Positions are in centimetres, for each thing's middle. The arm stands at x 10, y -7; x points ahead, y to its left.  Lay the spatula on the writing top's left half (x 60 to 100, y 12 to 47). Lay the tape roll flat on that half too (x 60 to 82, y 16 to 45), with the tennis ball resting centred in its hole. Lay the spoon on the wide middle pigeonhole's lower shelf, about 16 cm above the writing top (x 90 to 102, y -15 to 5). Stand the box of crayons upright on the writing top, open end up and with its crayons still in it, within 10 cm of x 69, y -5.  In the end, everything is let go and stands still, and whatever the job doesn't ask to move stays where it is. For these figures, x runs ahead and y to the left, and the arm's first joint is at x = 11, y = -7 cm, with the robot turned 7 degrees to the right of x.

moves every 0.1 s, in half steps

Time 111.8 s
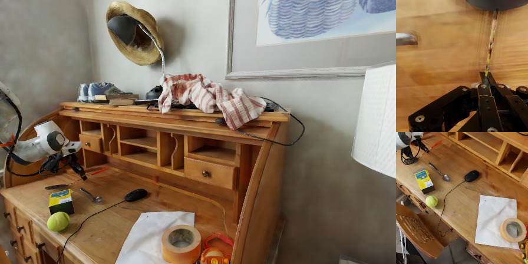C511 R353615497527591531423500564004e329492382

R510522505
R510520505
R508516505
R506508504
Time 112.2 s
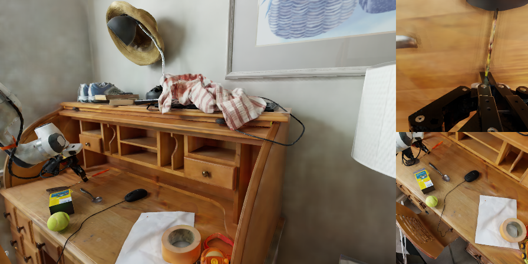C511 R354618498528590532424501565004e330494382

R501502504
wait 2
R497500497
R497500497
R497500497
R497500497
R497500497
R497500497
hold
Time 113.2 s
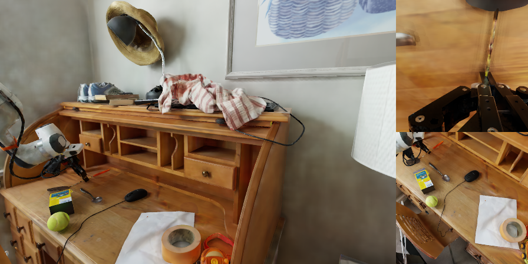C511 R355618498529590532424501565004e330495383

R497500497498500501532
R497500497498500501532
R499500496498500501530
R503498497498500501521
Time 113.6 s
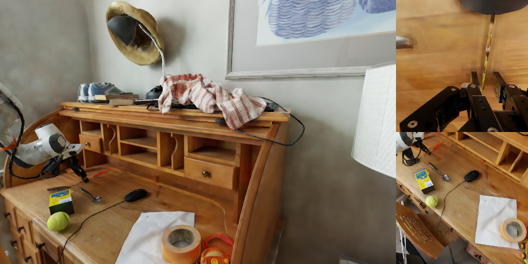C511 R354618498528591532424500565024e330495383

R506478500500500500511
R507458502
R508426497493494498500
R507398489488488496500
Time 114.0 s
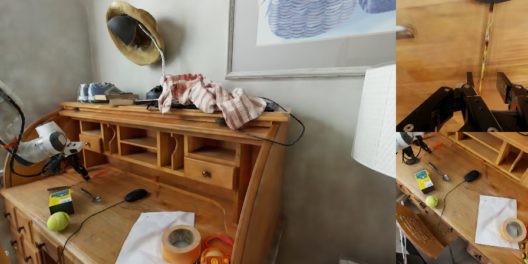C511 R355614500528590533423500564036e331493382

R505402456470472494500
R503414425454456491500
R499438396444444493500
R500456383440438494500
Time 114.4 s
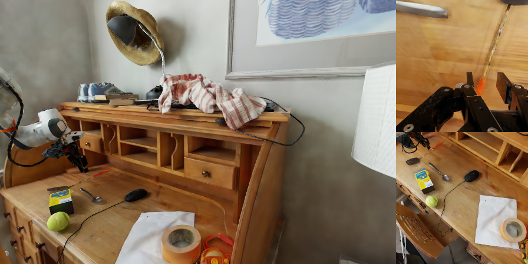C511 R355603493526594520413514547036e335484378

R502470372439436496540
R507476366439434496540
R512482357440434498540
R517484353439434501540
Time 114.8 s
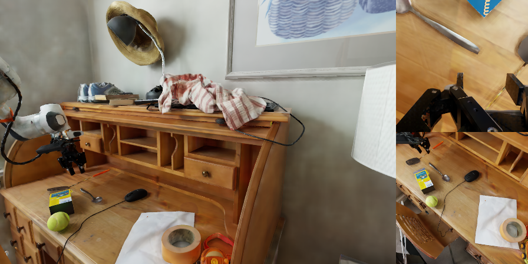C511 R357601477524597500404524512062e340477374

R521486346439434503531
R526486342439434503522
R531488338441436507513
R532488335439436509500
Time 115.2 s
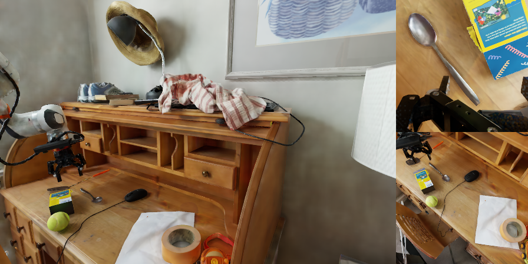C511 R361601457526594479406520474089e342472370

R529488345443442512500
R527488356447446513500
R520486384457458511500
R515486405467466510500
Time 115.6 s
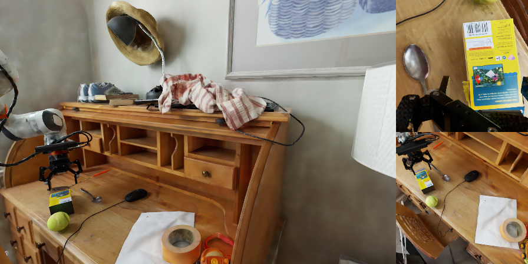C511 R365602439528589463414506449089e345469367

R507484438479478506500
R504484458487486505500
R501484474492492503500
R499484479494496502500
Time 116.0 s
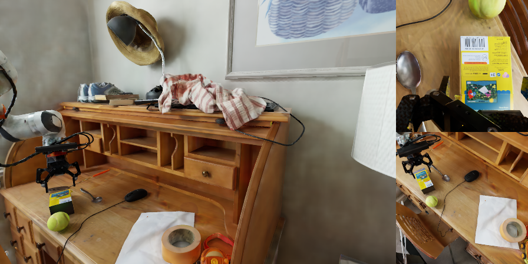C511 R366602434529587460418501443089e345469366

R500484481
R500484481
R499486485
R498490490
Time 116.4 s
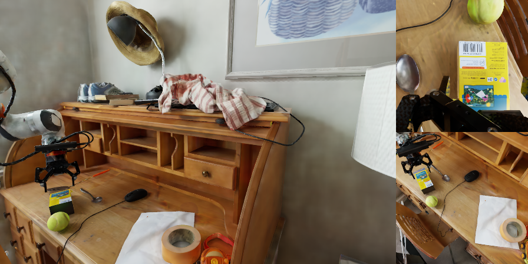C511 R366600433529587459418500442089e345468366

R498494494
hold
hold
R496504501
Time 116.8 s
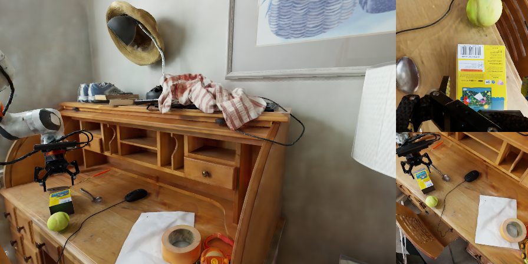C511 R366599432529586459419500442089e345467365

R497504503
R497504503
R497504503
R497504503
R497504503
R497504503
R499502503
R499502504
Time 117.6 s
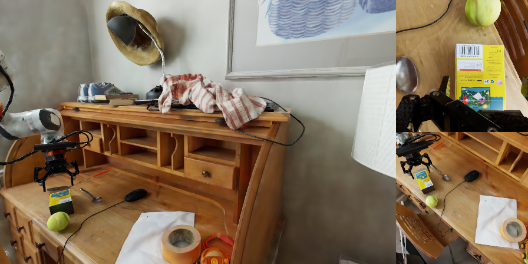C511 R366599432528587459418499442089e345467365

R504532499
R508560493
R509580490
R512592491
R515582495
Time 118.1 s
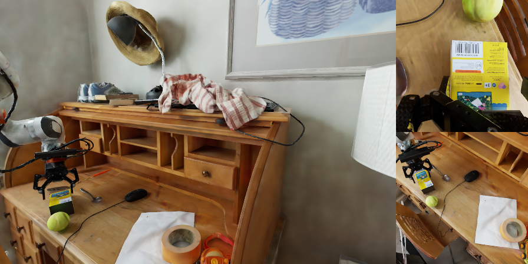C511 R366608429527586457418497442089e345470368

R515566499505498496500
R515542505507498495500
R512522509506498494500
R512510510506498494500
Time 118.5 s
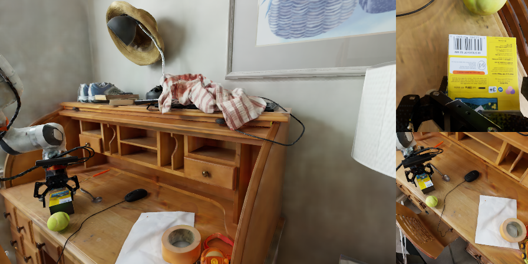C511 R366614428526586456419496442089e346473371

R512506510506500494500
R512504510506500494500
R512504510506500494500
R510504509506500494460
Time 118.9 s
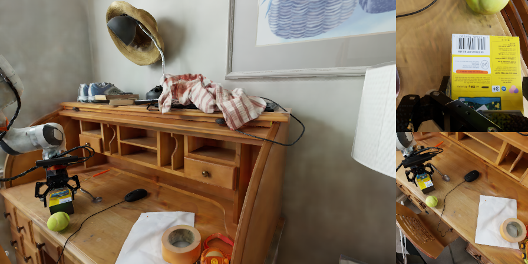C511 R367614429528586458419498442087e346473371

R506504506503500497460
R503504501502500499460
R502504499500498500460
R501492497500498500460
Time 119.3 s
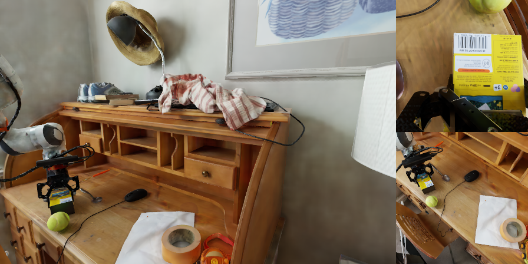C511 R367615430529586459419499442075e346474371

R501480497500498500460
R507458495
R512434493
R512436493
